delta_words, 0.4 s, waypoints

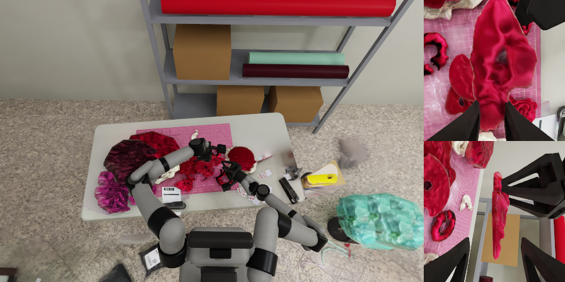R 67 1177 511, -73 18 66, -13 -98 13, 53. L -18 1179 546, 18 98 -9, -3 -9 -100, 23. Camera 1344, 0 87 49, 100 0 0

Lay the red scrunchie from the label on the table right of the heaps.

R left 24 down 4 away 18 ccw 1 tipright 1 open 1 L left 2 up 2 tipnear 1 close 11
